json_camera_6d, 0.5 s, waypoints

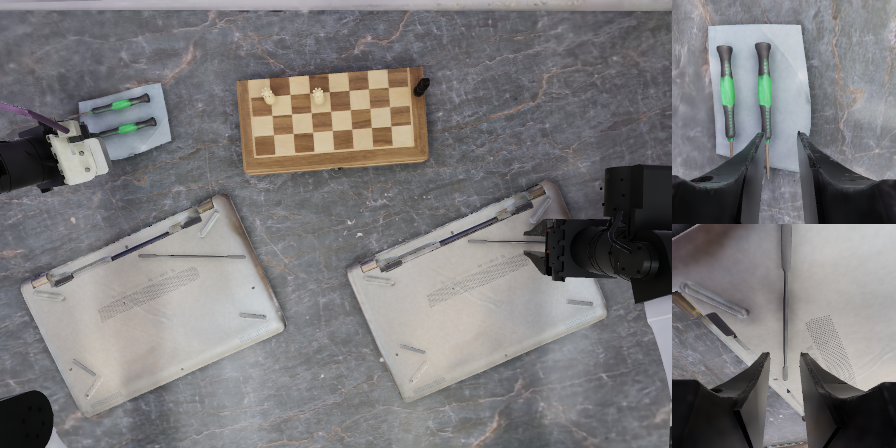R 292 28 681, 3 -2 100, -2 100 2, 24. L -343 -111 666, 57 -35 74, 22 94 27, 23. Camera 739, 0 3 -100
{"right": {"position": [0.292, 0.028, 0.681], "rotation": [0.999, 0.022, -0.034, -0.021, 1.000, 0.022], "gripper": 0.024}, "left": {"position": [-0.343, -0.111, 0.666], "rotation": [0.791, -0.010, -0.612, 0.219, 0.938, 0.267], "gripper": 0.023}}

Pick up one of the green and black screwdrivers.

{"right": {"position": [0.292, 0.030, 0.675], "rotation": [0.999, 0.022, -0.034, -0.021, 0.999, 0.033], "gripper": 0.024}, "left": {"position": [-0.350, -0.126, 0.675], "rotation": [0.743, 0.025, -0.669, 0.228, 0.930, 0.288], "gripper": 0.024}}
